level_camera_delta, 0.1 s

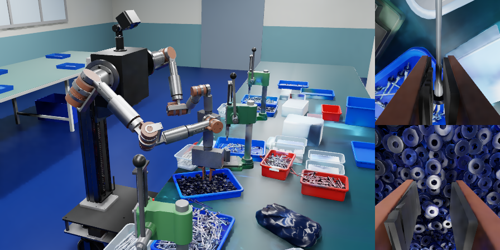R 95 817 1522, 0 100 1, 94 0 -33, 23. L 127 763 1894, 7 100 5, -64 1 77, 7. Camera 885, 0 34 94, 100 0 0

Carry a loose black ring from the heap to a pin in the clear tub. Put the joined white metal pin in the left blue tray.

R499509500500500501499 L546515531496456504493
